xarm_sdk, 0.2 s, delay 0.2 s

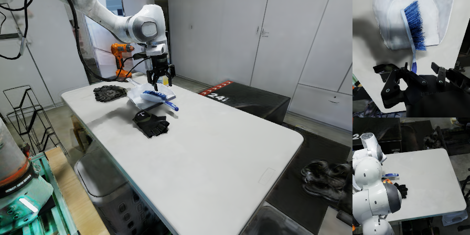R 629 30 105, 2 -7 -100, 99 -11 2, 81. Camera 143 -598 437, 56 63 -54, 73 -68 -4
arm.set_servo_cartesian([629.2, 30.1, 105.4, 178.7, 4.2, 83.8])
arm.set_gripper_position(782)

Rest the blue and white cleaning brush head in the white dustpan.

arm.set_servo_cartesian([620.3, 28.0, 126.9, 179.3, 4.9, 83.9])
arm.set_gripper_position(850)
